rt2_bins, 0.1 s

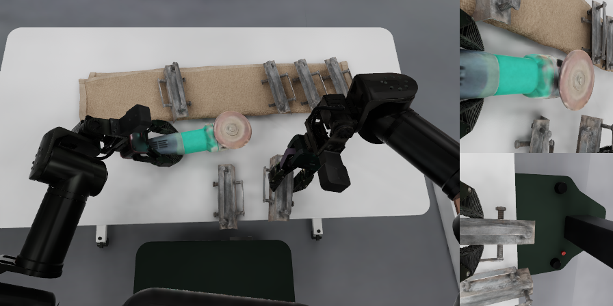R 317 -167 64, -39 29 -87, 8 96 28, 34. L 446 92 22, 15 -71 -69, -98 -20 0, 59. Camera 152 -2 858, 31 -5 -95, -1 -100 4

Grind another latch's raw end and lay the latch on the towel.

0 136 126 130 129 128 114 255 128 128 128 128 128 128 207
